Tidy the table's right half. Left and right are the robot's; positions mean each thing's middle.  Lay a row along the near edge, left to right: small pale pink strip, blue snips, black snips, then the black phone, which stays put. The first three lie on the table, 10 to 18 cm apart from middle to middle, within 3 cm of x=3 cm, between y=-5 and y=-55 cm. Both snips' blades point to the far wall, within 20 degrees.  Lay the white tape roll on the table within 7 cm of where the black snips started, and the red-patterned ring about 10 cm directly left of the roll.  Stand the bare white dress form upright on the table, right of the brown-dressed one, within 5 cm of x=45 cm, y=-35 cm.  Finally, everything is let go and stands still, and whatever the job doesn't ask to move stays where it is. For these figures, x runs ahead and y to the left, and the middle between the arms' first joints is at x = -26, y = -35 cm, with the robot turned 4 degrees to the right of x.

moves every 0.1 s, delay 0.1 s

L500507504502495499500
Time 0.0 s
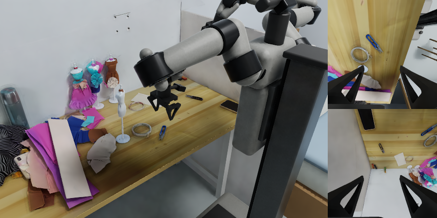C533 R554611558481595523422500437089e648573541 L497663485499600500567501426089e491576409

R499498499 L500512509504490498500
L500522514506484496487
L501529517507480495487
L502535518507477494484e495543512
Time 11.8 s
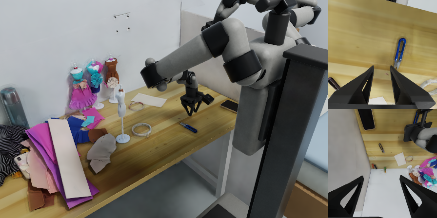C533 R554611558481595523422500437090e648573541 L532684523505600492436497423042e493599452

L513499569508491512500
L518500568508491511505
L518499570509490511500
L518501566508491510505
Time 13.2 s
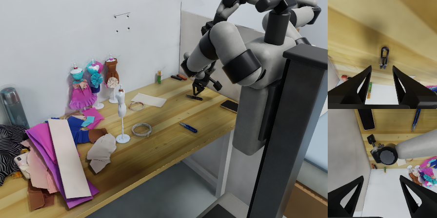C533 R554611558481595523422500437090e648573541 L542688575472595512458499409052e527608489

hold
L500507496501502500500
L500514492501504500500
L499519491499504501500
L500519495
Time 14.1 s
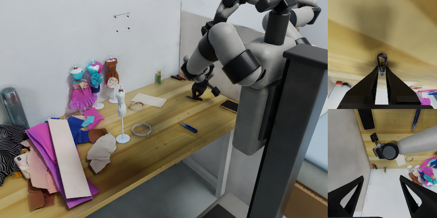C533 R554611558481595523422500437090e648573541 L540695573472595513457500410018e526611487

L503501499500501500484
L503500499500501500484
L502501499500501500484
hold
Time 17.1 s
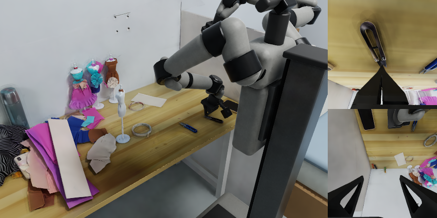C533 R554611558481595523422500437089e648573541 L549693529478595522427499431000e501603464

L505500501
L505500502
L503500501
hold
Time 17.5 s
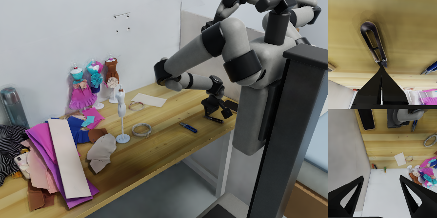C533 R554611558481595523422500437089e648573541 L550694529479595522426499432000e501604464

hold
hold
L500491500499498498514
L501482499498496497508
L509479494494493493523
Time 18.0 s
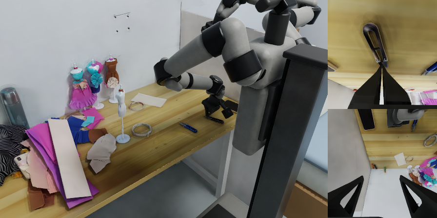C533 R554611558481595523422500437089e648573541 L552693528481596521427501432006e501604464

L512481490492489491516
L518493484490488490529
L521503481490488489521
L516512486491490490520
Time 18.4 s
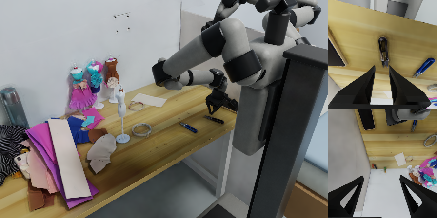C533 R554611558481595523422500437089e648573541 L558688524492599509437501423038e500605462

L508513494493492493511
L499515500497495497506
L499515500
L500509501500499499460
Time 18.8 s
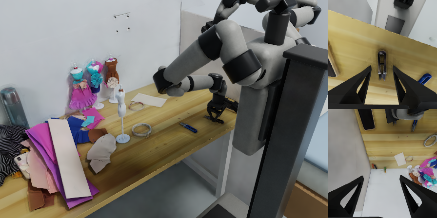C533 R554611558481595523422500437089e648573541 L561694521499600500444500417053e501610461

L501502501500500500460
L501499501500500500462
L500499501500500500482
L500499500500500500484
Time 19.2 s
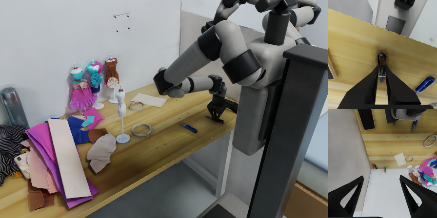C533 R554611558481595523422500437089e648573541 L561695521500600500444500417017e501611461

L500499500500500500484
L499499501500500500484
L499500500
hold
L499495501
L499491501
L497485502
L491481506
L491487506
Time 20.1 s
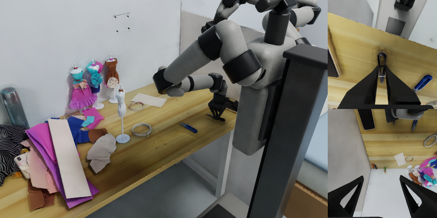C533 R554611558481595523422500437089e648573541 L562692521501600500444501417017e500610461

L496495502
L499500498
L499500498
L499500498
L499500498
hold
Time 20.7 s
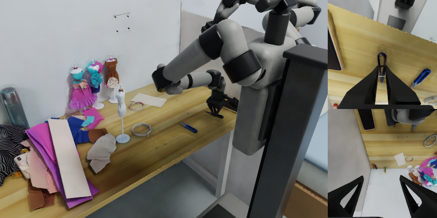C533 R554611558481595523422500437089e648573541 L560689523501600501444501417017e500608461

hold
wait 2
L492500506500505500490
L485499512500511500490
L477506518501513501490
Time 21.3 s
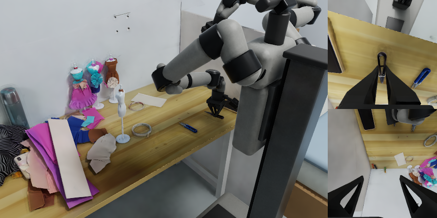C533 R554611558481595523422500437089e648573541 L559689522501600499438500421017e499608461

L478512518501514501490
L489514509500509500490
L499510507502504500490
L503505506502502499490
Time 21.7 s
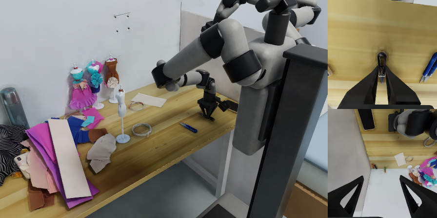C533 R554611558481595523422500437089e648573541 L551694526499600498427498431017e500606463

L502502504
L502502502
L502501502
L502501502
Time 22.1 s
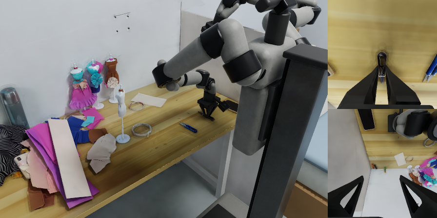C533 R554611558481595523422500437089e648573541 L551694527499600499426498433017e500606463

L502501502
L501501501
hold
hold
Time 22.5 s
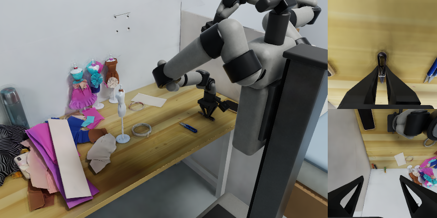C533 R554611558481595523422500437089e648573541 L552695527500600499426499433017e500606463

hold
L500500501501500500522
L500500501501500500522
L500500500500500500518
hold
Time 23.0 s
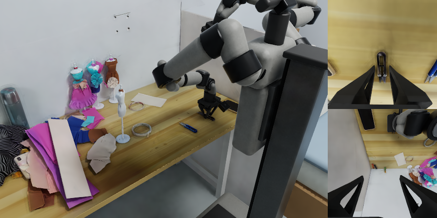C533 R554611558481595523422500437089e648573541 L552695528500600500426500433036e500606463

hold
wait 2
L498487499500497501500
L497473498500495501500
L476469489501488502500
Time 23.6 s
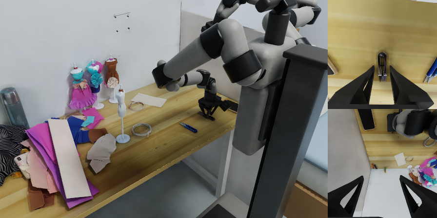C533 R554611558481595523422500437089e648573541 L553692527501600500428500431038e499605461

L449473483501480505500
L432488472499477506500
L431497470500476506500
L434500470501476505500
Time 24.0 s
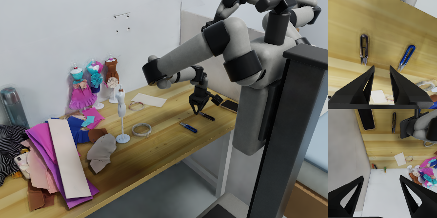C533 R554611558481595523422500437089e648573541 L535684520496600500448498414038e492596449

L435500469501477504500
L435500469501477504500
L435500470501476505500
L435498472501476505500
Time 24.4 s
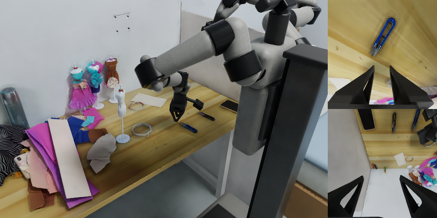C533 R554611558481595523422500437089e648573541 L512685509491600499475497403038e488590435

L437499471501477504500
L438502471501478504500
L440505470501478504500
L457509476500483502500
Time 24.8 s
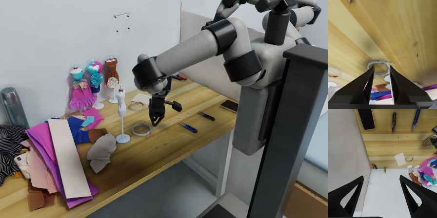C533 R554611558481595523422500437089e648573541 L484684497484599497512499401038e488585424

L470510483500487502500
L487507493501494501500
L497503498
hold
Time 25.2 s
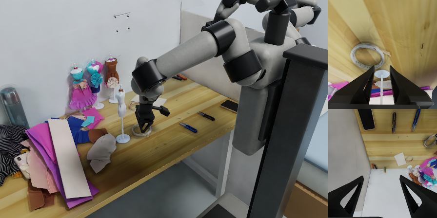C533 R554611558481595523422500437089e648573541 L473687491482598495526500404038e488586421

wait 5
L501508499
L502516498
L502520496
L503518499
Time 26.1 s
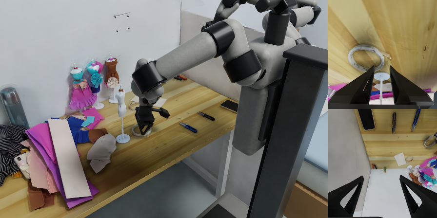C533 R554611558481595523422500437089e648573541 L473691491483598496527501404038e488588421

L501511500499500500463
L501505499499500500462
L500501500499500500478
L499500500499500500494
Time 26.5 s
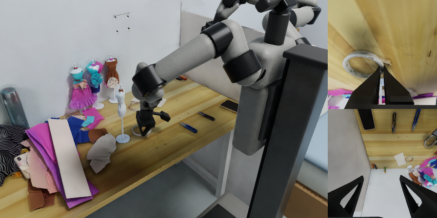C533 R554611558481595523422500437089e648573541 L474694491484599495527500404007e488590422

L499500500500500501494
L499500499500500501494
hold
hold
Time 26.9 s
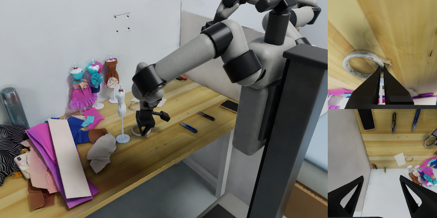C533 R554611558481595523422500437089e648573541 L473694491483598495527500404007e488590422

L501491500
L501483501
L507471507
L508463511
L507475509
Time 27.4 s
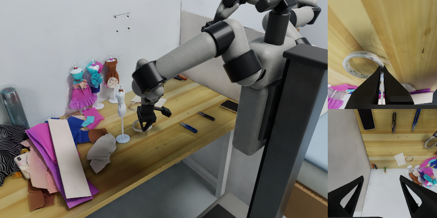C533 R554611558481595523422500437089e648573541 L475687493483598496527500404007e488587422

L502491503
L500501497
L501502496
L501502496
L501502496
L501501497
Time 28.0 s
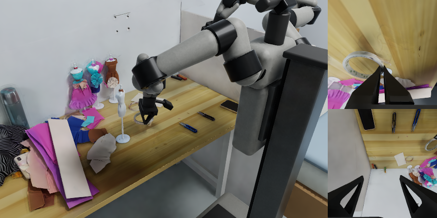C533 R554611558481595523422500437089e648573541 L476682496482598497526502403007e488584422

L500501498
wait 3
L509501509
L518501519
L534501536
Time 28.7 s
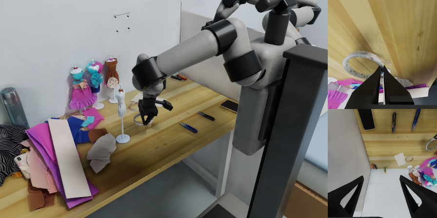C533 R554611558481595523422500437089e648573541 L477682496482598495528500404007e488585424

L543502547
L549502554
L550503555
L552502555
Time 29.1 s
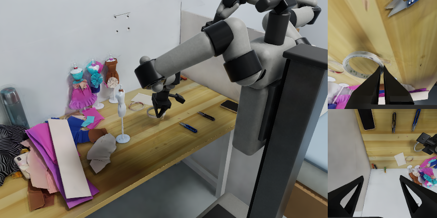C533 R554611558481595523422500437089e648573541 L493683513482598495528500404007e489593439

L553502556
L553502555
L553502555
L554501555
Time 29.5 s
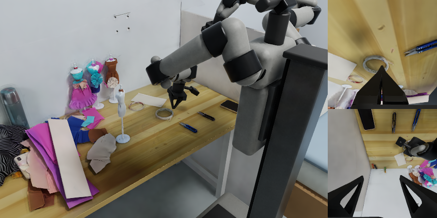C533 R554611558481595523422500437089e648573541 L512685534482598494528500404000e496601459

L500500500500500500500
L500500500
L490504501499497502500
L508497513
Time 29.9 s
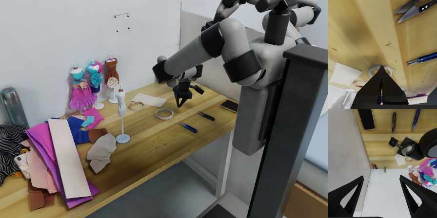C533 R554611558481595523422500437089e648573541 L516687538482598492530498405000e501603466

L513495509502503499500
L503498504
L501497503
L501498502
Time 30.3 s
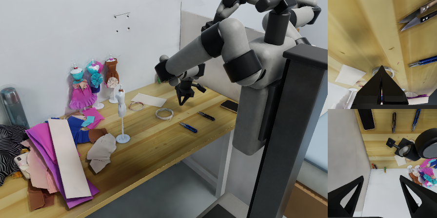C533 R554611558481595523422500437089e648573541 L519686541482598494528499404000e502604468

L494498496501504500514
L488499490501507499508
L476500480501510499517
L468499474501512500511
L466498473502512500520
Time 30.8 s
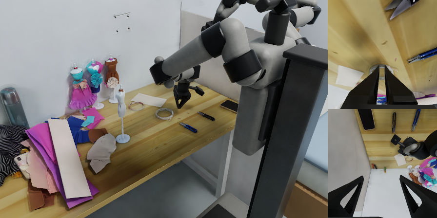C533 R554611558481595523422500437089e648573541 L514687535484599496516499401015e497602461

L468499473502512500514
L476500478501510500513
L482499484501507500507
L492498494501504500500
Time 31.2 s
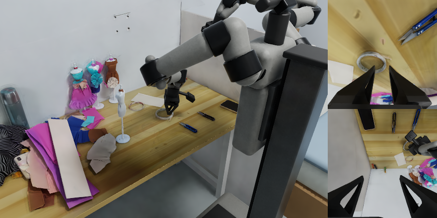C533 R554611558481595523422500437089e648573541 L502687525483599500501500400036e491596448

L499498499
L502499501
L503499501
L502499502
L502498502
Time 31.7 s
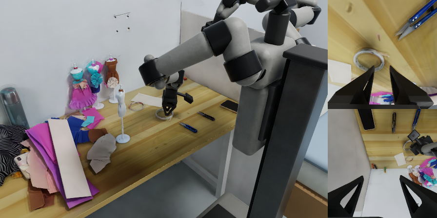C533 R554611558481595523422500437089e648573541 L501687524483599500499500400037e490595446

L501498502
hold
hold
hold
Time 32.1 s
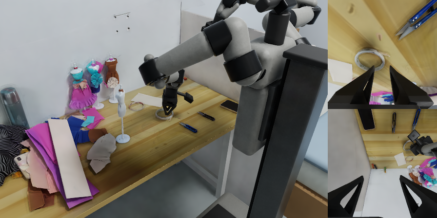C533 R554611558481595523422500437089e648573541 L501686524483599501499501400037e490595446

L495506499500499500500
L488512498
L489517498499497501500
L495521497499497500500
L500518500
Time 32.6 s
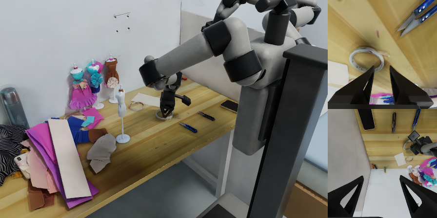C533 R554611558481595523422500437089e648573541 L498690524483599500500500400037e491596447

L499516500
L498509500500499501463
L499504500500499501463
L499501501500500500479
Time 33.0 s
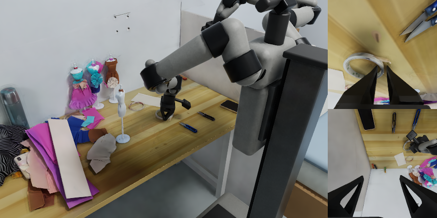C533 R554611558481595523422500437089e648573541 L498695524483599500500500400015e491599448

L498501500500499500494
L498501499500499500494
L498501499500499500494
L499502499
hold
L500493500
L500484500
L506470507
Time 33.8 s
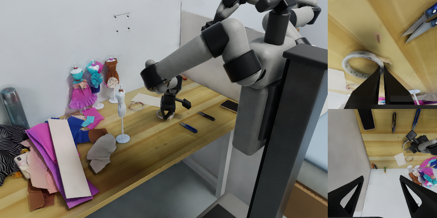C533 R554611558481595523422500437089e648573541 L499694524484599500500500400008e491599448

L509460514
L505470513
L501486507
L500497501
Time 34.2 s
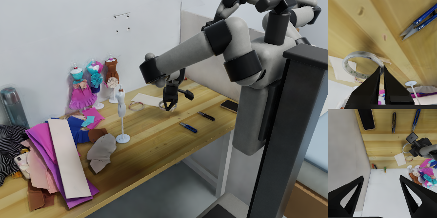C533 R554611558481595523422500437089e648573541 L502684527483599501500501400008e491594448

L500498499
L500498499
hold
hold
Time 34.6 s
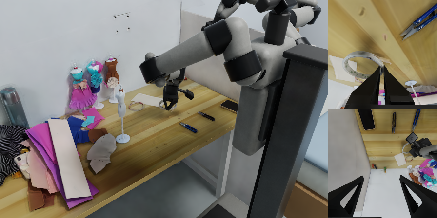C533 R554611558481595523422500437089e648573541 L502684527483599501500501400008e491594449

hold
L509501509
L518502518
L534502534
L543503542
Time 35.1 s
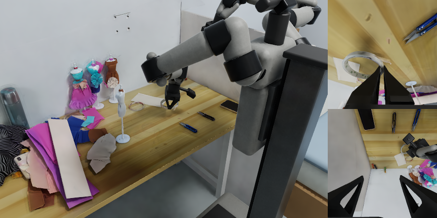C533 R554611558481595523422500437089e648573541 L506684532483599499502500400008e493596454

L551504549
L553503552
L553504552
L554504551
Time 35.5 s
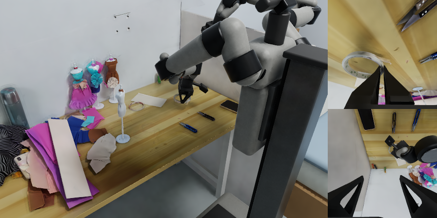C533 R554611558481595523422500437089e648573541 L524686550482598499502500400007e505603471

L544512539
L535519529
L519520515
L507516506
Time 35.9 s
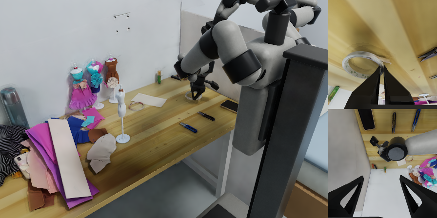C533 R554611558481595523422500437089e648573541 L539692563483598499501499400007e520608484

L502507503
L500502503
L501500503
L502500503
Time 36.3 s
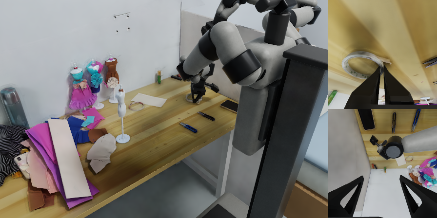C533 R554611558481595523422500437089e648573541 L539695564483598499501499400007e522610485

L501500502
L501500502
L501500502
hold
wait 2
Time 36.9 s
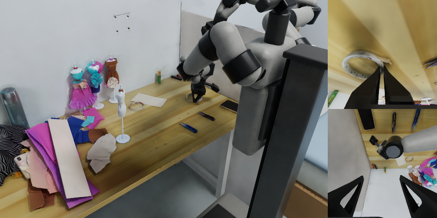C533 R554611558481595523422500437089e648573541 L539695564483599500501500400007e523610485

hold
L500500500499500501521
L499500500499500501521
L500500499500500500516
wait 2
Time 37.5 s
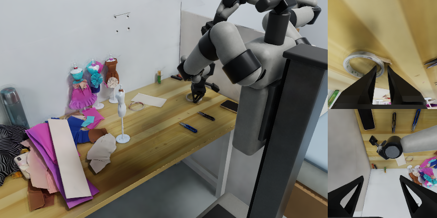C533 R554611558481595523422500437089e648573541 L540695565483598500501500400027e523610485

hold
hold
L499488500
L497476499
L476470495500500503500
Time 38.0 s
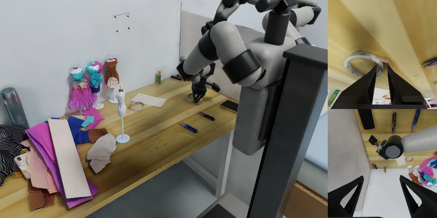C533 R554611558481595523422500437089e648573541 L540693564484599500501500400027e521609484

L455471490500500504500
L436484483499499504500
L430494481499499504500
L432499481500499504506
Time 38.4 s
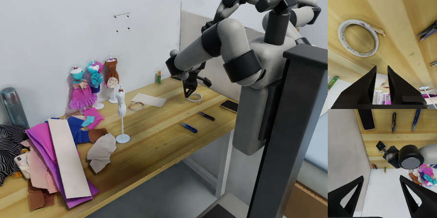C533 R554611558481595523422500437089e648573541 L523684560480598500500500400027e511603479

L435499484501499504506
L436497485501499504505
L436497484500500503500
L433498483500499503500
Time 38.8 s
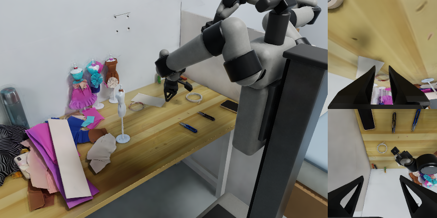C533 R554611558481595523422500437089e648573541 L498685553475597499500499400033e502599470

L432499483501499504500
L438501485501499504500
L442502486500499504500
L457504490501500503504
